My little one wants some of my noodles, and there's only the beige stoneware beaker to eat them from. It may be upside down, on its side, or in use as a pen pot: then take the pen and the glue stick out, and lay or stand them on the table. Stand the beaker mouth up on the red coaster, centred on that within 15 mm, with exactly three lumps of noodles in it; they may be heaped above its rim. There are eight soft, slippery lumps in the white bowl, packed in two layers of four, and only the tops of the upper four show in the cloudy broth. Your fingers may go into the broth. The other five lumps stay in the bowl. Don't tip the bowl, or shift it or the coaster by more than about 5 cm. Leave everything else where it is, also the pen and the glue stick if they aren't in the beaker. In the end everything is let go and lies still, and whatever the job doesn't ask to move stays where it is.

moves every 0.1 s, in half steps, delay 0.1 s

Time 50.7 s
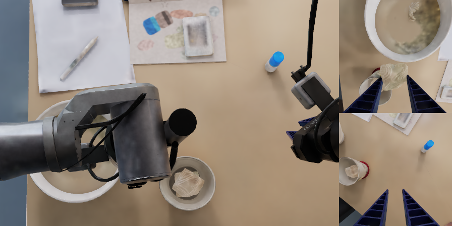C581 R556703274468592523579513560029e612646207 L484715262483598496485502599047e431637247

L538500483
L553502474
L566502467
L538500481e539486503
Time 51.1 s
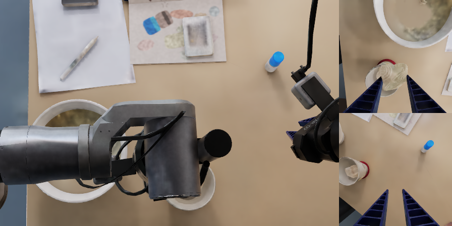C581 R556703274468592523579513560029e612646207 L495715257483599496485502599047e440636248

L536508481e538486501
L550516479
L556520470
L534512485
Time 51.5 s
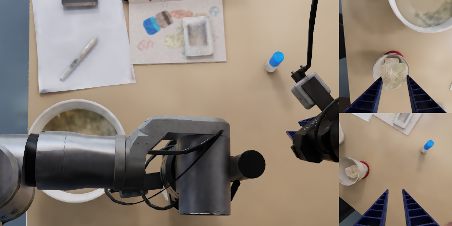C581 R556703274468592523579513560029e612646207 L505717252483598496485502599047e449636248

L513524494
L506534499
L503536495e512508496
L502528498e510504497
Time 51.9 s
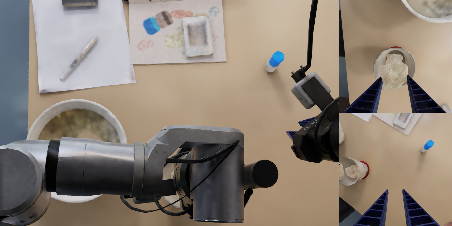C581 R556703274468592523579513560029e612646207 L509722250483598496485502599047e454638247

L500522500
L502518500
L502516498
L500514498
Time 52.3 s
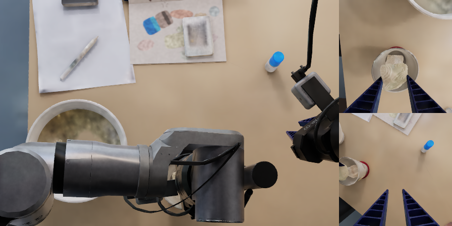C581 R556703274468592523579513560029e612646207 L509726250483598496485501599047e456639246

L500514498
L500514500
L500514500
L500508500
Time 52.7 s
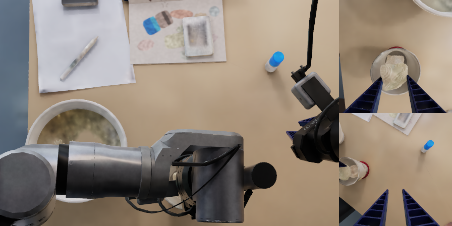C581 R556703274468592523579513560029e612646207 L509729250483598496485501599047e456641246

L500504498
hold
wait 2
L500502500500500500514
L500502500500500500513
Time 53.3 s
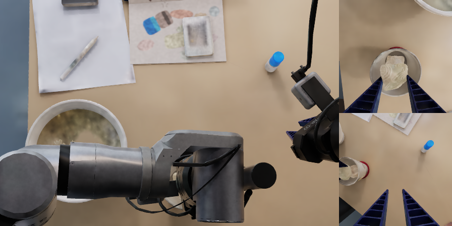C581 R556703274468592523579513560029e612646207 L509730250483598496485501599049e456641245

L500500500500500500509
hold
hold
hold
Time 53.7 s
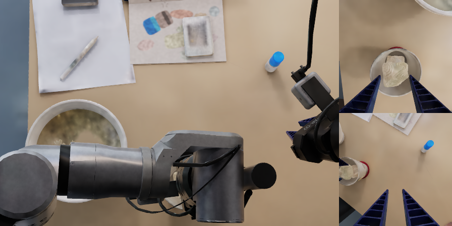C581 R556703274468592523579513560029e612646207 L509730250483598496485501599059e456640246

L500474500
L500446500
L503410504
L503390504
L503430504
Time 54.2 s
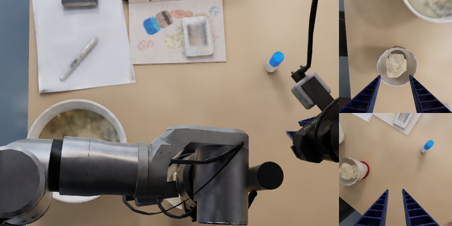C581 R556703274468592523579513560029e612646207 L509717249482598495485502599059e455635247

L503478504
hold
hold
hold
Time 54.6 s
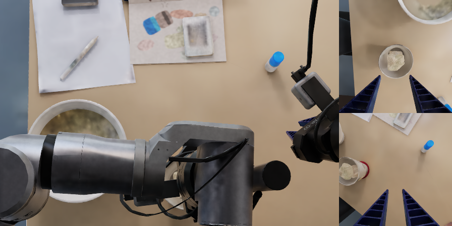C581 R556703274468592523579513560029e612646207 L510711250483598496485502599059e455631248

hold
hold
hold
hold
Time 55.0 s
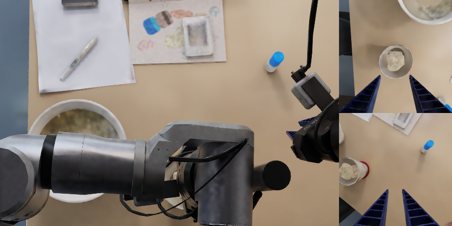C581 R556703274468592523579513560029e612646207 L509711250483598496485502599059e455631248

hold
hold
hold
hold
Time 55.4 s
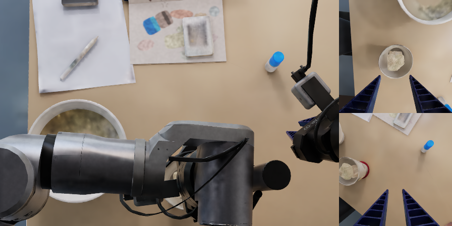C581 R556703274468592523579513560029e612646207 L509711250483598496485501599059e455631248

hold
hold
hold
hold
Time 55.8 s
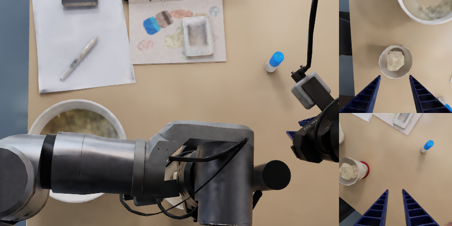C581 R556703274468592523579513560029e612646207 L509711250483598496485501599059e455631248

done
